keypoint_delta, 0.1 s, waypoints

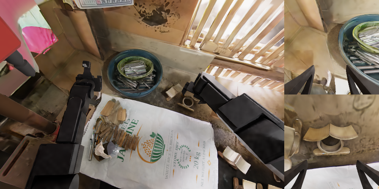R 288 633 341, -3 100 -3, 84 1 -54, 88. L -240 511 394, -6 52 85, 99 13 -1, 57. Base. Camera 726, 1 87 50, 100 -1 0

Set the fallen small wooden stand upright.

R504516500494499502505501504 L500501500504500500495498501 B500500499
